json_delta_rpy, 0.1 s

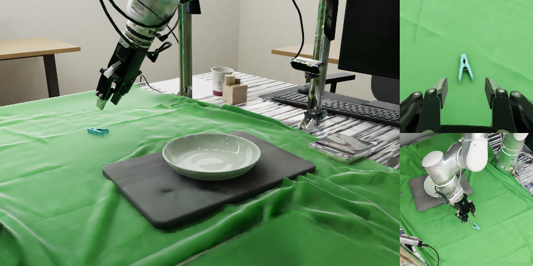R 435 277 89, -23 45 -86, 92 39 -4, 45. Camera 17 -576 362, 60 71 -36, 76 -64 0

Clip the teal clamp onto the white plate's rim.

{"arm": {"position": {"x": -1.1, "y": 0.9, "z": -6.9}, "rotation": {"roll": 0.1, "pitch": -0.8, "yaw": 1.1}, "grip": 0.47}}
